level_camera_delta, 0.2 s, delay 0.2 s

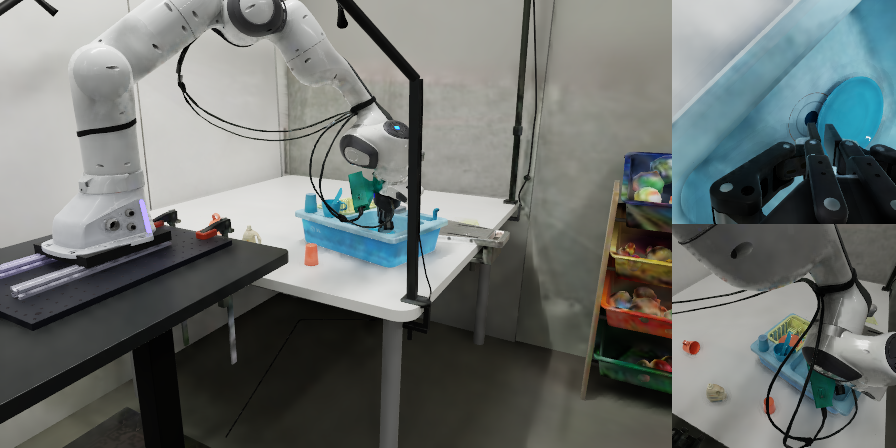R 130 399 1302, -4 88 47, -8 -47 88, 12. Camera 468, 0 28 96, 100 0 0

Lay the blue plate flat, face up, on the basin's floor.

R501503501500500500499
